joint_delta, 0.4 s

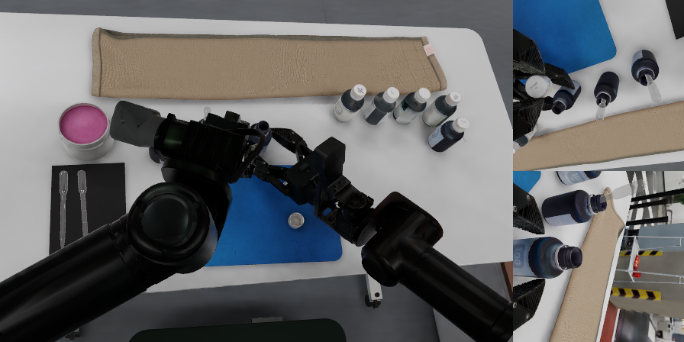R joints -20 -15 48 -67 -25 -1 -2, 538 25 43, 76 53 -38, 57 -82 -1, 55. L joints -32 44 -54 -126 138 -42 69, 451 93 190, 41 -29 -87, 83 -27 48, 27. Camera 147 209 855, 36 -20 -91, -8 -98 18

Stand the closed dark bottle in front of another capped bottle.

R495488510485496503494475 L500500500500500500500490
